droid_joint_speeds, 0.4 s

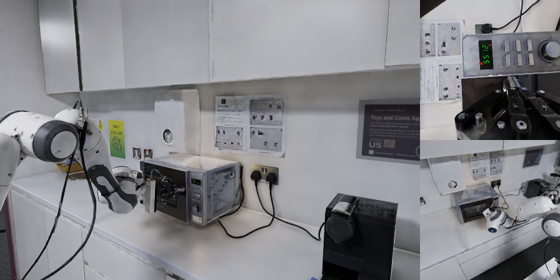R joints -15 23 29 -114 -131 120 51, 767 24 175, 88 -48 -8, -5 7 -100, 1. Camera -96 -770 551, 80 59 -13, 59 -81 -1

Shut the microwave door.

[0.02, 0.10, -0.02, 0.13, -0.01, 0.01, -0.05, 0.99]
